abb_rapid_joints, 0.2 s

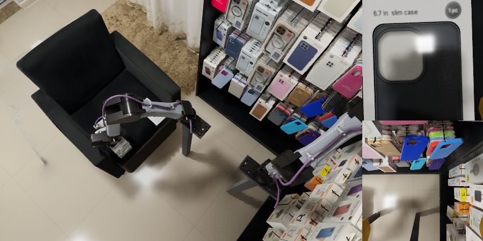R joints -13 78 98 -83 -5 -12, 279 -258 612, 47 -1 -88, 1 -100 2, 93. L joints 144 143 67 1 22 55, -295 496 140, 3 44 -90, 100 -6 0, 92. Camera -346 -40 1473, 26 22 -94, 65 -76 0
T_ROB_R: MoveAbsJ [-13.0,77.6,97.9,-82.8,-5.2,-12.3], vmax, fine, tool0;
T_ROB_R: g_MoveTo 93.0;
T_ROB_L: MoveAbsJ [144.4,143.2,67.3,0.7,21.7,55.4], vmax, fine, tool0;
T_ROB_L: g_MoveTo 91.7;

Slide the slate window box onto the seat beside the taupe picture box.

T_ROB_L: g_MoveTo 76.3;
